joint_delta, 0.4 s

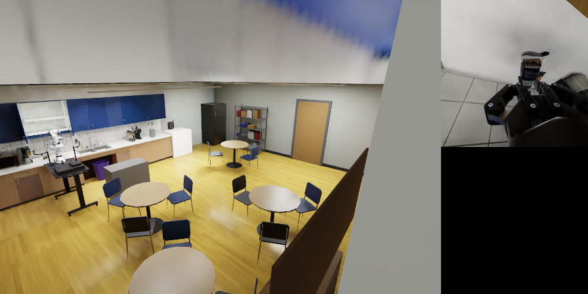R joints -4 -7 -12 -146 45 156 -80, 511 -112 277, 43 21 -88, -41 91 1, 32. Camera -5856 957 1906, 64 -71 -30, -74 -67 0

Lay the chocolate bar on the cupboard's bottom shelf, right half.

R425342545498317419749468
